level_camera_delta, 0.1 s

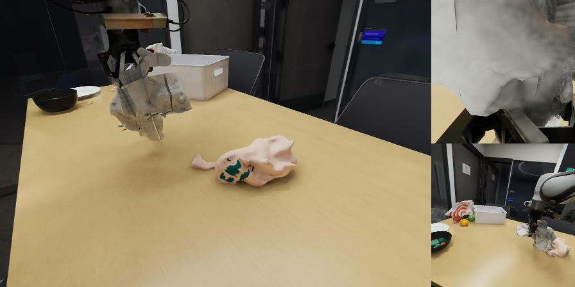R -237 166 672, -1 100 -2, -84 -2 -54, 54. Camera 344, -2 46 89, 100 3 0

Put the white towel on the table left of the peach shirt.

R473524543502501500461
